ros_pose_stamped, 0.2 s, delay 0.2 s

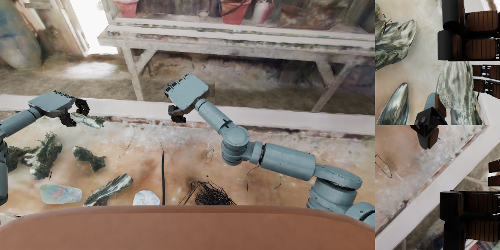R 528 21 210, 18 -17 -97, -97 -20 -14, 109, tips -77 -55 120, -109 -178 111, -84 -189 108, -14 -82 62, 5 -92 53. L 560 463 111, -14 4 -99, 99 3 -14, 54, tips -70 74 107, -84 144 115, -58 147 113, -12 82 60, 8 91 52. Base. Head 0 50. Camera 59 -1 678, 64 0 -77, 0 -100 0
right_pose: {position: {x: 0.5284, y: 0.0213, z: 0.2100}, orientation: {x: 0.766, y: -0.631, z: 0.122, w: 0.008}}
right_gripper: {position: 0.1087}
right_thumb: {thumb_x: -0.0767, thumb_y: -0.0548, thumb_z: 0.1198}
right_index: {index_x: -0.1088, index_y: -0.1780, index_z: 0.1112}
right_middle: {middle_x: -0.0837, middle_y: -0.1892, middle_z: 0.1081}
right_ring: {ring_x: -0.0142, ring_y: -0.0818, ring_z: 0.0619}
right_little: {little_x: 0.0055, little_y: -0.0919, little_z: 0.0529}
left_pose: {position: {x: 0.5599, y: 0.4633, z: 0.1114}, orientation: {x: -0.696, y: -0.714, z: 0.034, w: 0.066}}
left_gripper: {position: 0.0537}
left_thumb: {thumb_x: -0.0698, thumb_y: 0.0737, thumb_z: 0.1069}
left_index: {index_x: -0.0843, index_y: 0.1440, index_z: 0.1154}
left_middle: {middle_x: -0.0576, middle_y: 0.1475, middle_z: 0.1130}
left_ring: {ring_x: -0.0121, ring_y: 0.0818, ring_z: 0.0597}
left_little: {little_x: 0.0082, little_y: 0.0915, little_z: 0.0521}
base: {forward: 0.0000, left: 0.0000, turn_left: 0.000}
head: {pan: 0.000, tilt: 0.871}

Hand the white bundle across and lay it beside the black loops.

right_gripper: {position: 0.1080}
right_thumb: {thumb_x: -0.0763, thumb_y: -0.0545, thumb_z: 0.1198}
right_middle: {middle_x: -0.0836, middle_y: -0.1891, middle_z: 0.1081}
right_ring: {ring_x: -0.0142, ring_y: -0.0817, ring_z: 0.0616}
right_little: {little_x: 0.0055, little_y: -0.0919, little_z: 0.0528}
left_pose: {position: {x: 0.5875, y: 0.3871, z: 0.1098}, orientation: {x: -0.679, y: -0.733, z: 0.004, w: 0.033}}
left_gripper: {position: 0.0000}
left_thumb: {thumb_x: -0.0703, thumb_y: 0.0735, thumb_z: 0.1073}
left_index: {index_x: -0.0846, index_y: 0.1446, index_z: 0.1154}
left_ring: {ring_x: -0.0120, ring_y: 0.0817, ring_z: 0.0594}
left_little: {little_x: 0.0082, little_y: 0.0914, little_z: 0.0517}
